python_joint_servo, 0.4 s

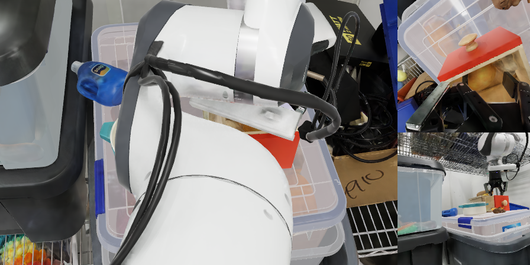R joints 11 20 -26 -88 7 115 13, 686 -130 340, 14 -7 -99, 46 89 0, 57. Camera 146 -5 1009, 61 -4 -79, -6 -100 0
arm.servo_j([0.199, 0.353, -0.447, -1.531, 0.115, 2.006, 0.223])
arm.gripper.move(0.057)

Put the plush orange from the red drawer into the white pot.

arm.servo_j([0.225, 0.408, -0.475, -1.454, 0.067, 1.940, 0.355])
